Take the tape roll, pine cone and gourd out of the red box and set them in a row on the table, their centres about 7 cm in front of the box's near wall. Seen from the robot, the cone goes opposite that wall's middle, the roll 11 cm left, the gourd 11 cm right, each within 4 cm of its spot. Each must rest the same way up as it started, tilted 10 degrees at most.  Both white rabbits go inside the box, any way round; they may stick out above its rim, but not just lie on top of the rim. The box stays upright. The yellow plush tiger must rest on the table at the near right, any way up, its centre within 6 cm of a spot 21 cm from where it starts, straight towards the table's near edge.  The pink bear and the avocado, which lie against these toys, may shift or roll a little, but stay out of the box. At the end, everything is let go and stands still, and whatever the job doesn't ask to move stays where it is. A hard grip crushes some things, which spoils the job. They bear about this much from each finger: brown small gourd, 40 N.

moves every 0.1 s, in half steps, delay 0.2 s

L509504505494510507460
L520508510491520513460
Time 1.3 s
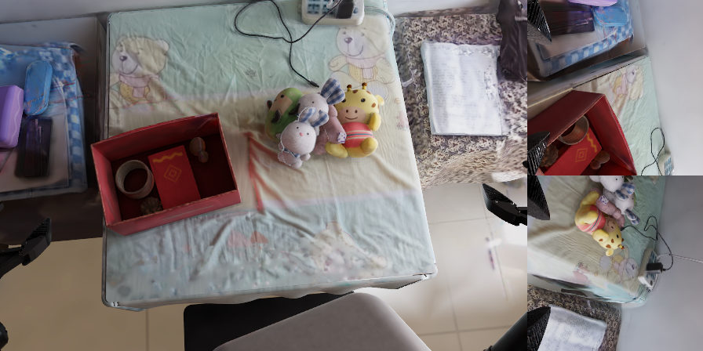C573 R607692311461558572588502547093e581685208 L387694293524558578596497473093e424681186

L535516517484536523460
L544522519479544530460
L549524523476550534472
L553524523474554534483
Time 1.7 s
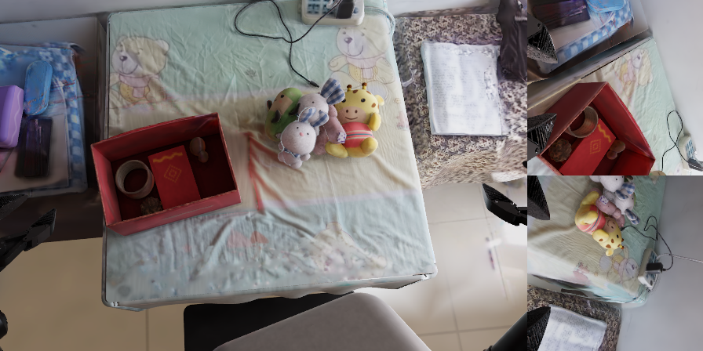C573 R607692311461558572588502547093e581685208 L392695295529567568590506456052e416677187

L551524524475554536492
L550522527477554535500
L550522525475554536500e415416572
L546522522475552536500e423410585
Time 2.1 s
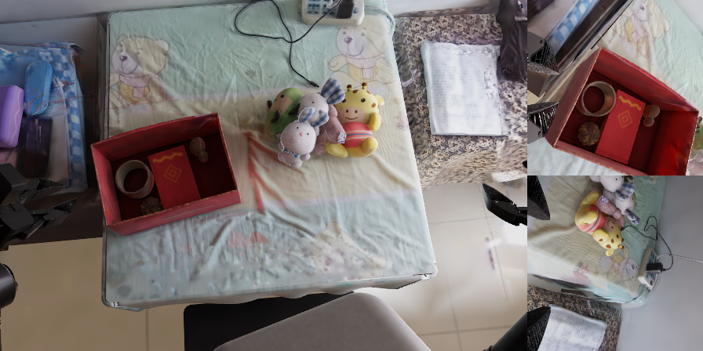C573 R607692311461558572588502547093e581685208 L403700300531584543564515425031e398666194

L537524518476552538500
L534524515475554536500
L527522516475554536500
L523520516477552535500e508472591
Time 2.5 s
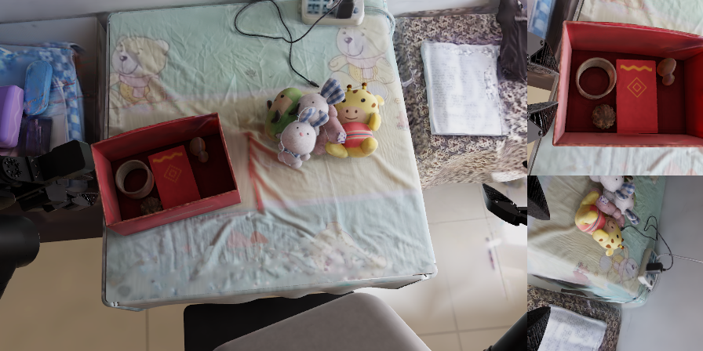C573 R607692311461558572588502547093e581685208 L412704305519596518527512405030e386652211

L537550522484534523500e522496574
L546578527492520515500
L538580515494510505500
L520564506
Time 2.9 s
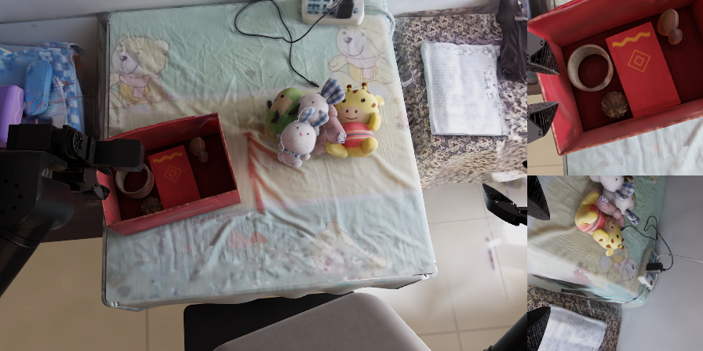C573 R607692311461558572588502547093e581685208 L417712309501600502496502400030e388649226

L501532502
L501512497e497494504
Le495490503
hold
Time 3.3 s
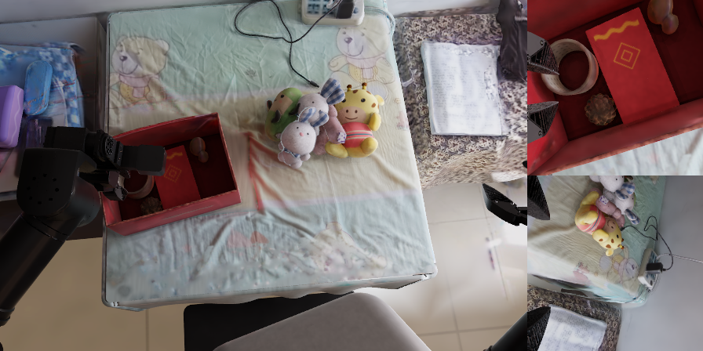C573 R607692311461558572588502547093e581685208 L421722310500600500493500400030e392653230

hold
hold
L495522494
L488546488
L488560484
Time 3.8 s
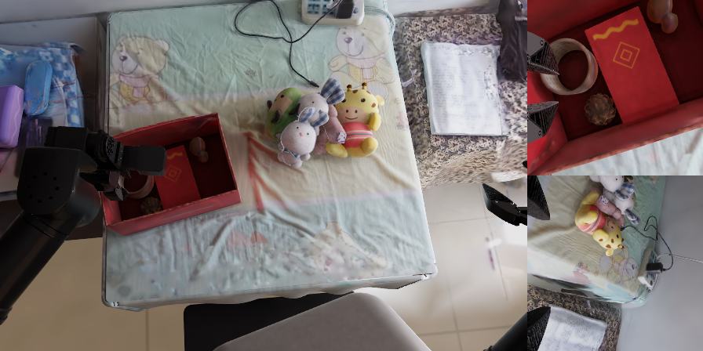C573 R607692311461558572588502547093e581685208 L421723310500600500493500400030e392652230

L494560487
L501550493
L502542495
L501522497
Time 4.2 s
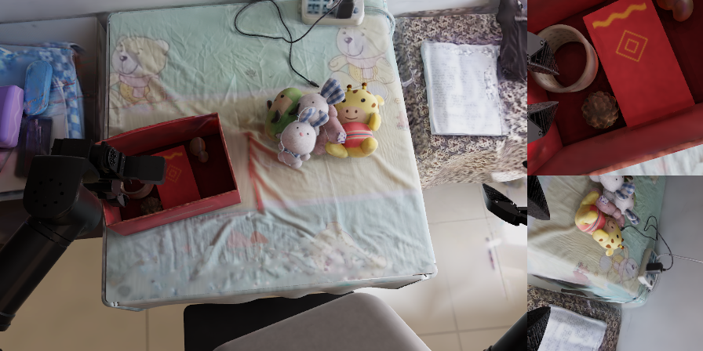C573 R607692311461558572588502547093e581685208 L419733309500600500494500400030e392654228

L501510497
hold
hold
hold
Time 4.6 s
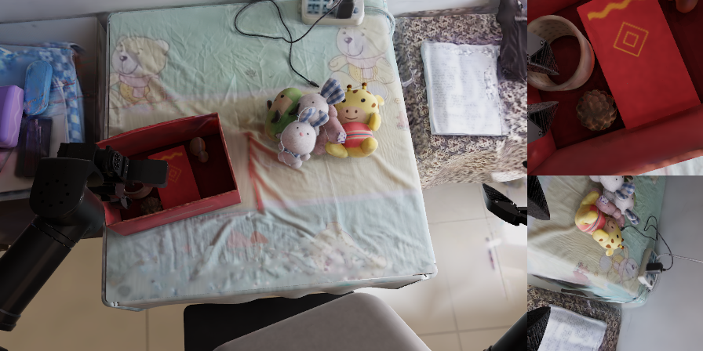C573 R607692311461558572588502547093e581685208 L419737308500600500494500400030e393656228

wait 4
L500500500500498500470
L500500500500498500470
L500500500500500500478
L499500498500500500495
L499500498500500500495
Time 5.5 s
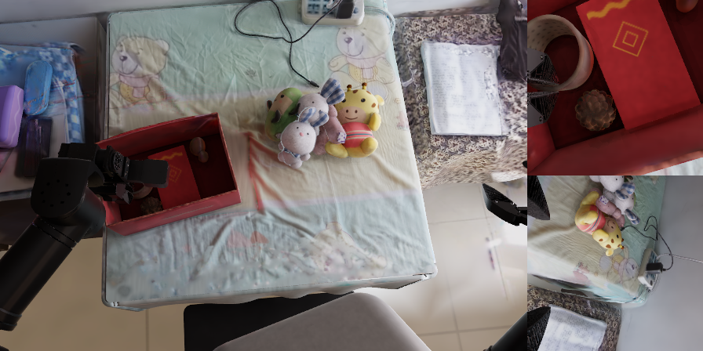C573 R607692311461558572588502547093e581685208 L419737308500600500494500400006e394656228

L500500500500500500495
L499480498
L496460497
L494436501
L493420503
L494406507
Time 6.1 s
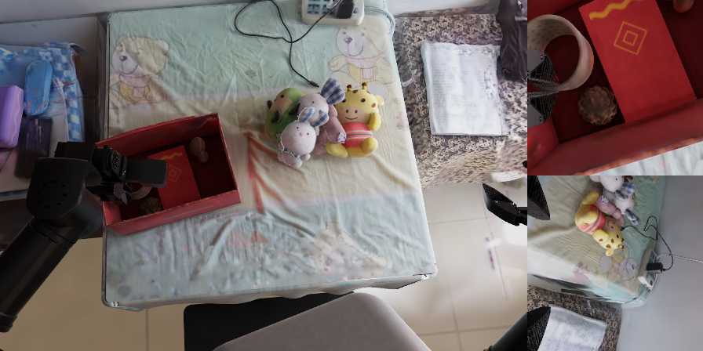C573 R607692311461558572588502547093e581685208 L419732307500600499494499400006e392654228

L496398506
L499400507
L499404507e477450511
L498426505e479450512
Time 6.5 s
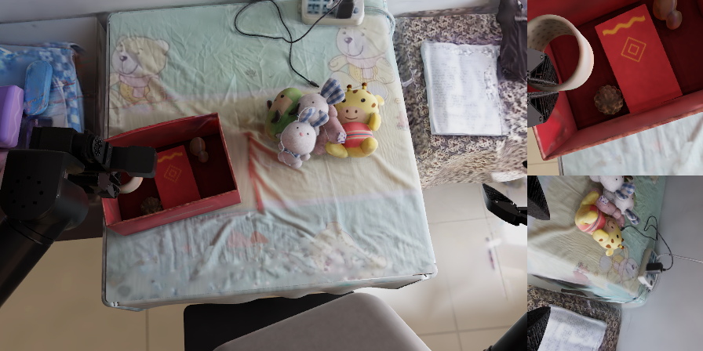C573 R607692311461558572588502547093e581685208 L418714307500600498494498400006e388648228

L494446505
L500474500
L501490502
hold
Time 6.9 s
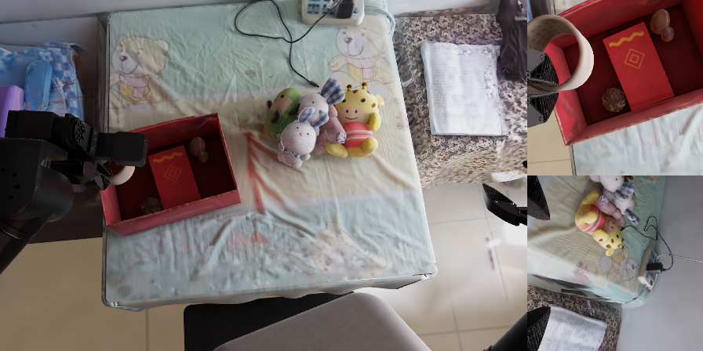C573 R607692311461558572588502547093e581685208 L418701308500600500494500400006e385641230

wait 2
L504498476
L508498452
L516500417
L521500395e463450436
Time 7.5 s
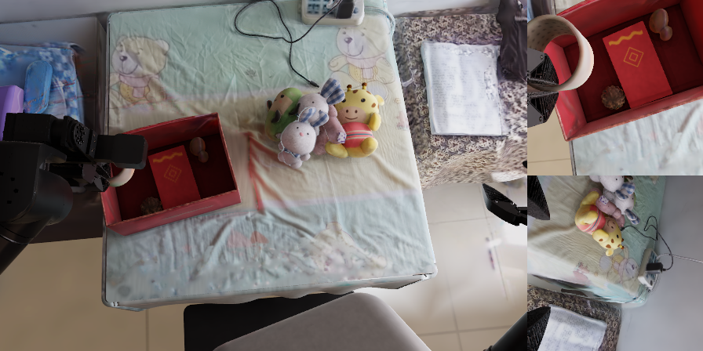C573 R607692311461558572588502547093e581685208 L419700305500600500494500400006e384639228

L523502376e463436431
L522500370
L525510366
L523518372
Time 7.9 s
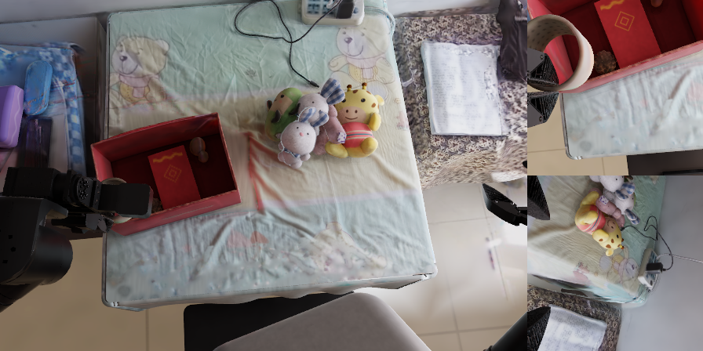C573 R607692311461558572588502547093e581685208 L423701284501600500495500400006e378630216

L514560400
L509598431
L504618463
L501620488
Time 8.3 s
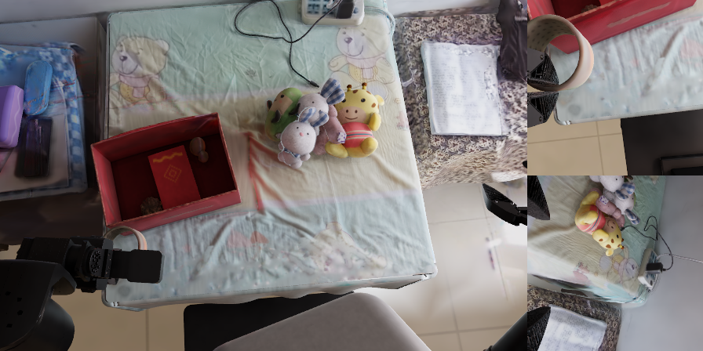C573 R607692311461558572588502547093e581685208 L427708264500600502494502400006e375620207

L499596503
L500572500
L499548503
L500536500
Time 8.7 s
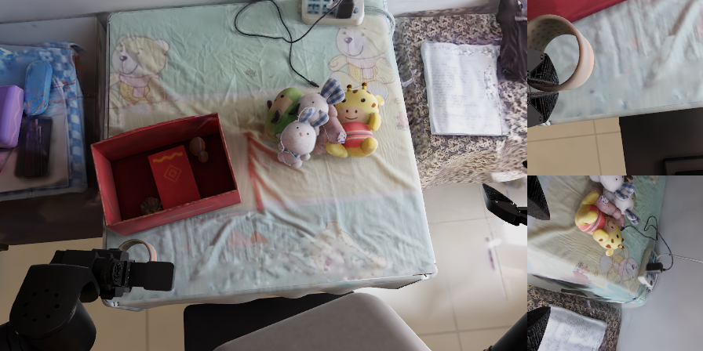C573 R607692311461558572588502547093e581685208 L427729262500600500494500400006e377631207

L500530500
L502530499
L501518497500500500525e506518493
L501506497500500500525e504512494
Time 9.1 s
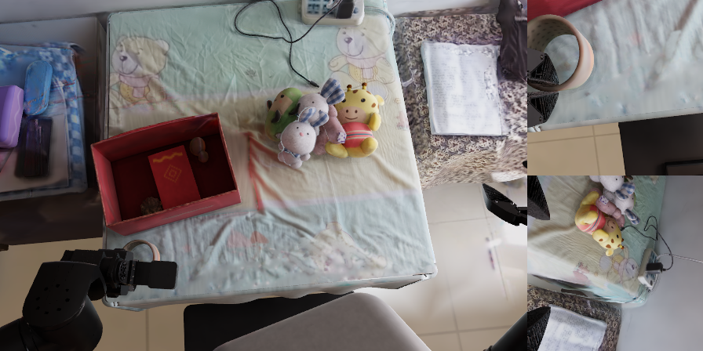C573 R607692311461558572588502547093e581685208 L426736262500600500494500400006e378636207

L502502499500498500521
L503502501500500500509
hold
hold
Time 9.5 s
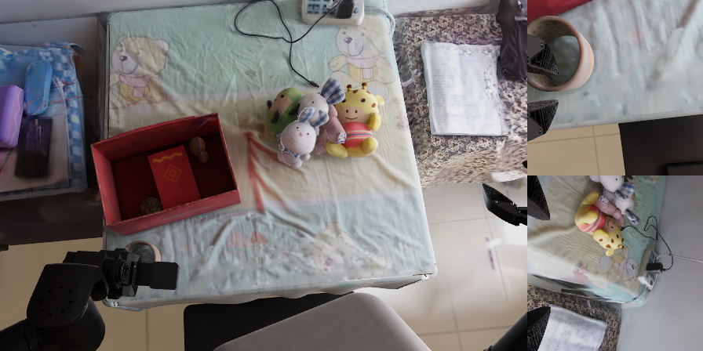C573 R607692311461558572588502547093e581685208 L426738262500600500494500400028e379638206

hold
L500478500
L500454500
L499426503500498500500
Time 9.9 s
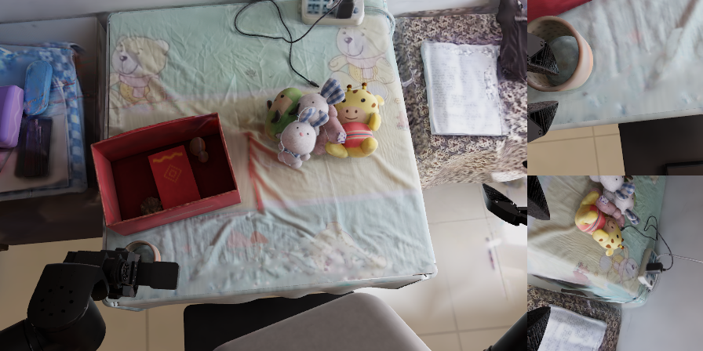C573 R607692311461558572588502547093e581685208 L427737262500600500494500400029e378637206

L500410504
L500394518491480500500
L497386526479462501500
L501410568478456500539
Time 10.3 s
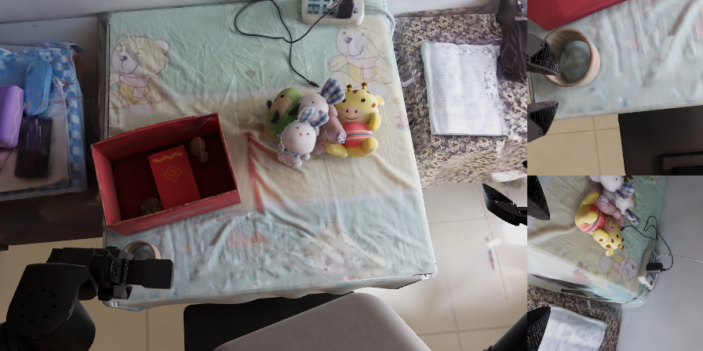C573 R607692311461558572588502547093e581685208 L426723260500600495498495400029e377632208

L500442593477454498539
L495472615475452499530
L487482630475454503513
L482488639476456505500
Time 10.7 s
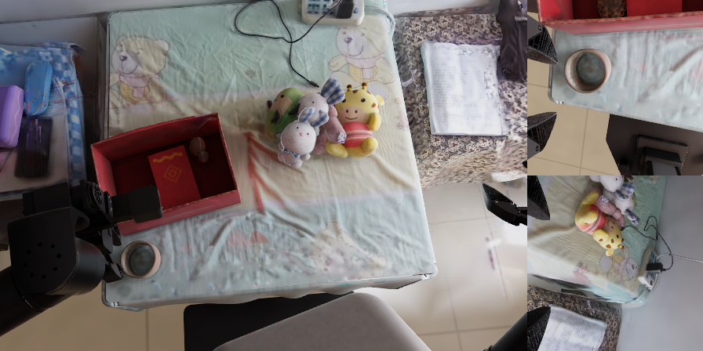C573 R607692311461558572588502547093e581685208 L426708272505597476529475408059e382636224

L480490640478458504500
L484498629475456503500
L486502624473452504500
L494528594478460504500
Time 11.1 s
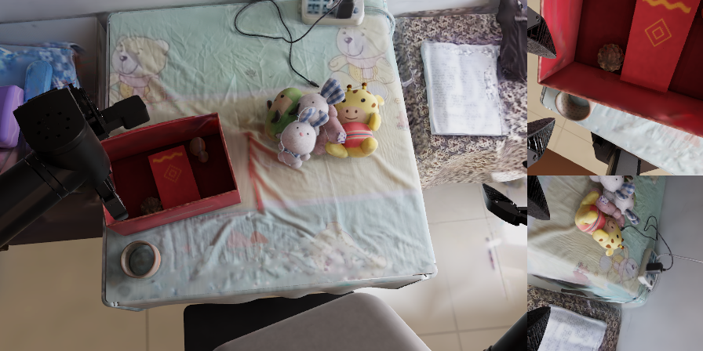C573 R607692311461558572588502547093e581685208 L424707297515590460555459428067e396630251

L499554573483466506500e683528590
L510580522489480505500e620540547
L520596486496490506500e556544511
L516576468
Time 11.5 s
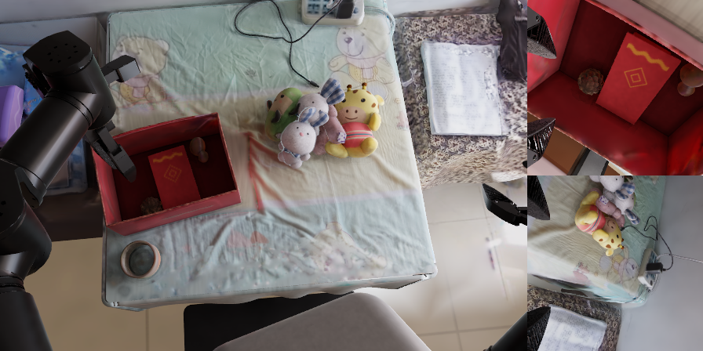C573 R607692311461558572588502547093e581685208 L424713312525584452570450448067e418630269

L515548471
L508522485
L504506494
hold
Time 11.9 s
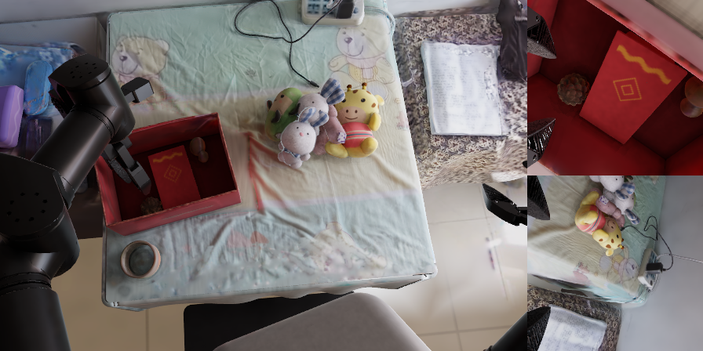C573 R607692311461558572588502547093e581685208 L427727308524584452572451451067e424636270

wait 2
L505514491
L508528480
L512542470
L516546468
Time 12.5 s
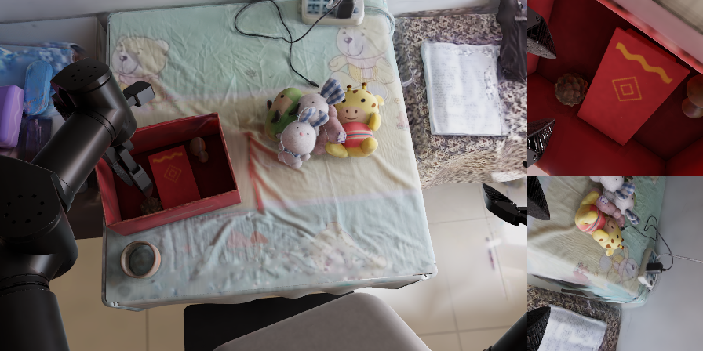C573 R607692311461558572588502547093e581685208 L428729307524585452572452451067e423637269

L516540473
L512532479
L507526483
L508524485
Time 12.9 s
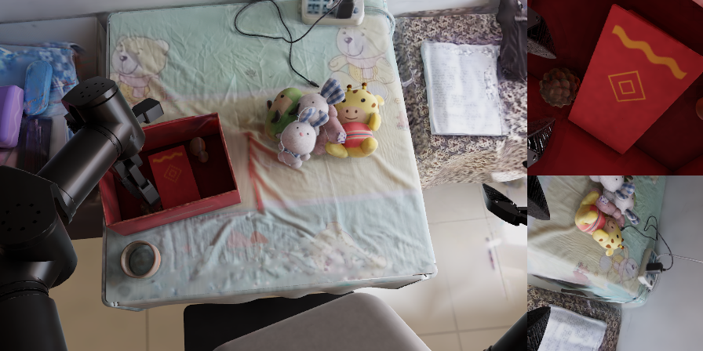C573 R607692311461558572588502547093e581685208 L430737302524584452572451451067e421641266

L505514491
L503504496
hold
hold
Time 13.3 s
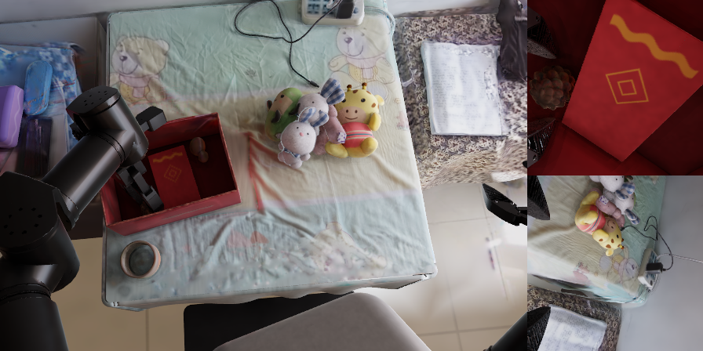C573 R607692311461558572588502547093e581685208 L431741299524584452572451451067e421643265

L502500499501500497460
L502500499501500497460
L499500498500500500460
L500502500500502500460
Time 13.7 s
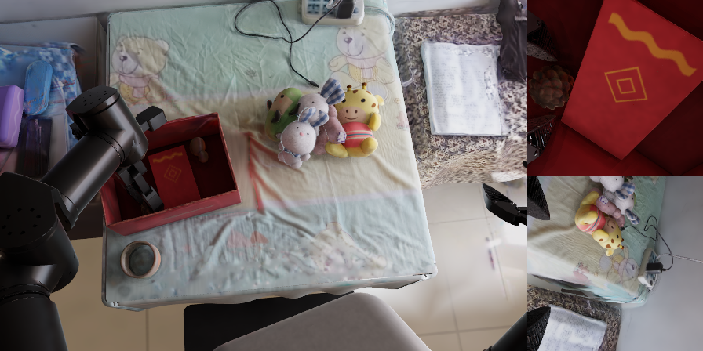C573 R607692311461558572588502547093e581685208 L432741299525584452572451451058e421643265

L500500500500502500460
L500500500500500500460
L494484510
L486466518
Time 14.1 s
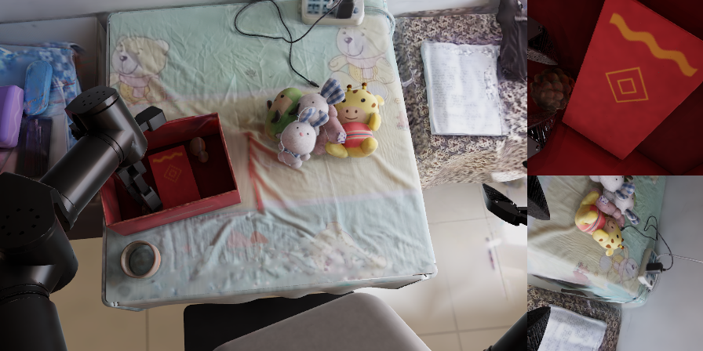C573 R607692311461558572588502547093e581685208 L432741299525584452572451451053e421643265

L480442527
L475428532
L481410525
L489398514
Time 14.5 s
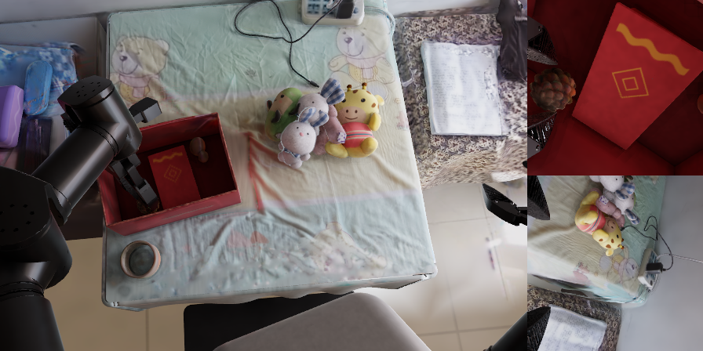C573 R607692311461558572588502547093e581685208 L429733302525584451571450451053e419639266

L493398508
L494402505
L495426504e481436502
L497446504e491444504
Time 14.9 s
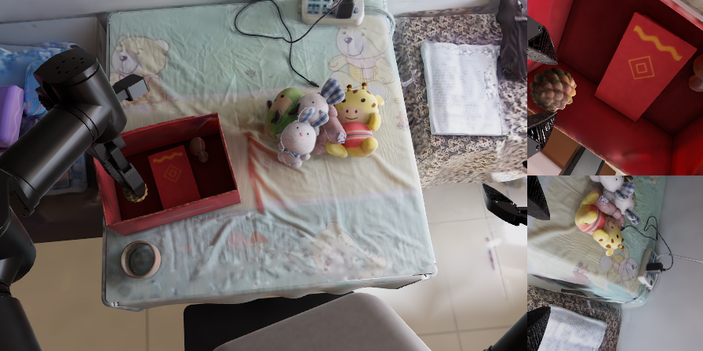C573 R607692311461558572588502547093e581685208 L428714304525584452572450451053e413628267

L493470503
L495490503
hold
hold
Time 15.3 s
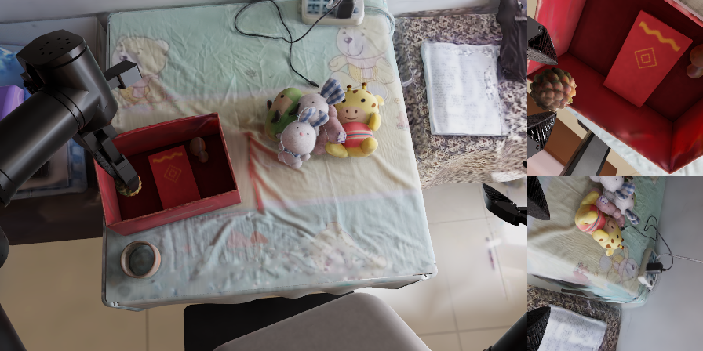C573 R607692311461558572588502547093e581685208 L428705305525584452571451450053e410619267

hold
L506498493500512500490
L510498484500524500490
L522498472500540500490
L526498466500552500490
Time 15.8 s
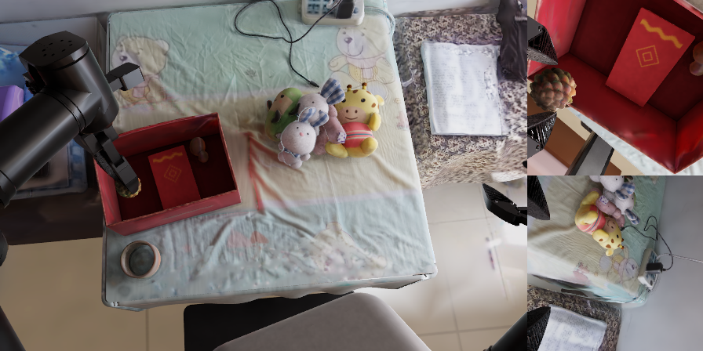C573 R607692311461558572588502547093e581685208 L428705304522584451569451447053e410618267

L532498460500560500490e502460504
L533498458500564500490e507456506
L531494459501564502490
L533498458501564502490
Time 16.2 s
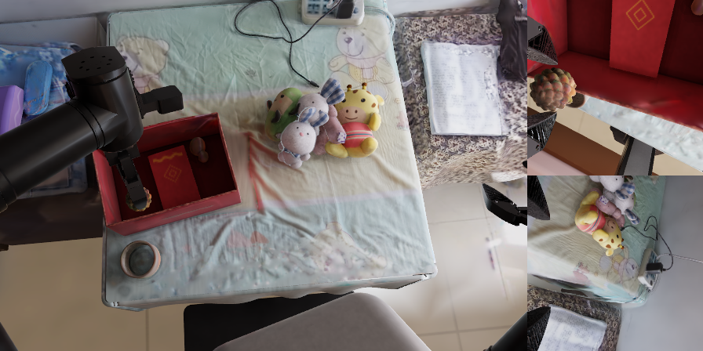C573 R607692311461558572588502547093e581685208 L434705297503584446544451425053e409614267

L533498458498564501490
L533500458498564501490
L529502464500564500490
L528504465500566500490
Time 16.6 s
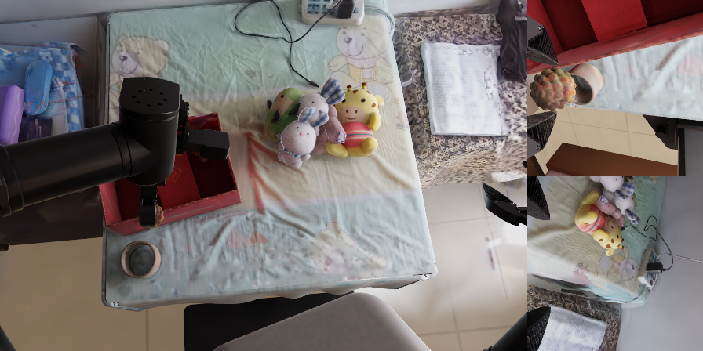C573 R607692311461558572588502547093e581685208 L440705288478584451507451413053e412608268

L525508468500564500490
L524510471498564501490
L519514475498564501490
L518516478498564501490
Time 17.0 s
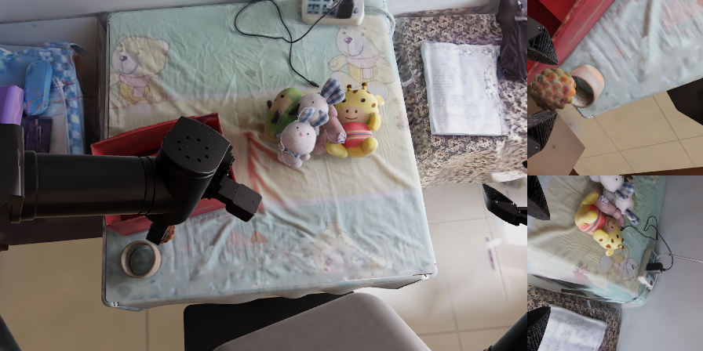C573 R607692311461558572588502547093e581685208 L446707282459584466467451419053e416604270

L522550472498542501490
L529584468501524502490
L518606478498510501490
L506612495
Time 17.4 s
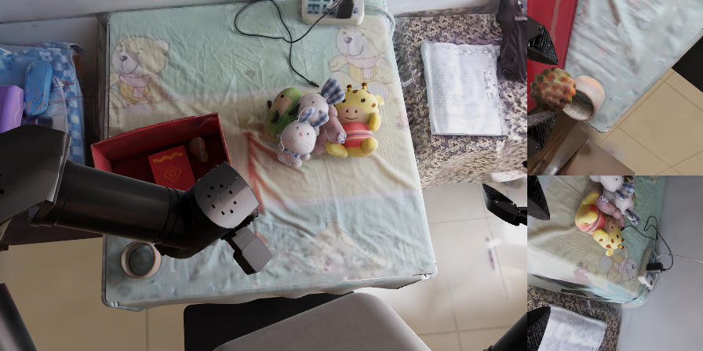C573 R607692311461558572588502547093e581685208 L450714278449585483440452436053e422605273

L496590506
L497566504e507562497
L498544505e499548494
L499534498
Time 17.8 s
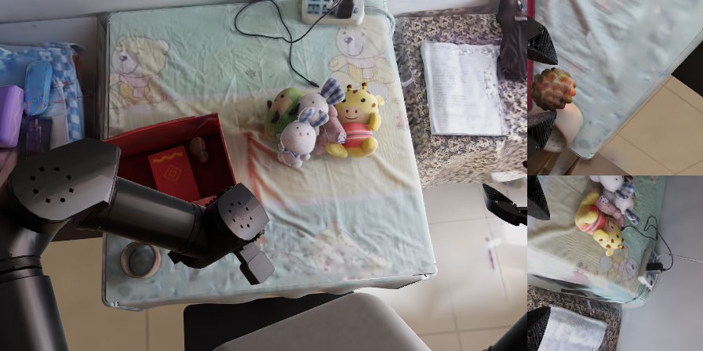C573 R607692311461558572588502547093e581685208 L452734278449584484439451438053e429618275

L500528500
L503528501
L502516499501500502523
L502504499501500502523e493516494
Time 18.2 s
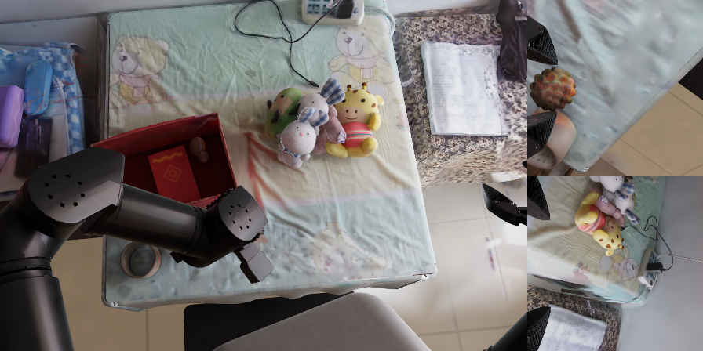C573 R607692311461558572588502547093e581685208 L452741278449584484439451438053e429625274

L501500502500502500521e490512494
L502502499499500498511
hold
hold
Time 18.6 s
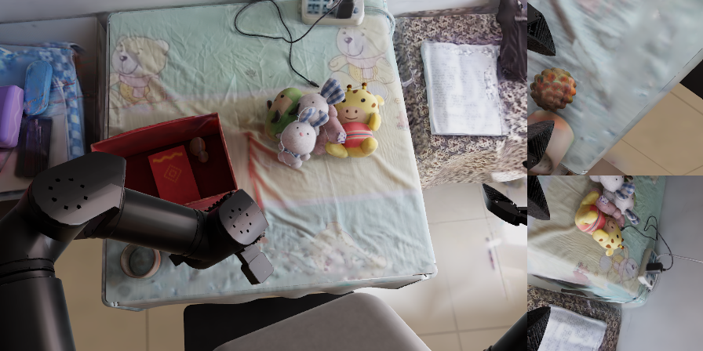C573 R607692311461558572588502547093e581685208 L452742278448584484439450438074e429628274

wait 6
L512480503
L523458507
L535432512
L539416512501502497500
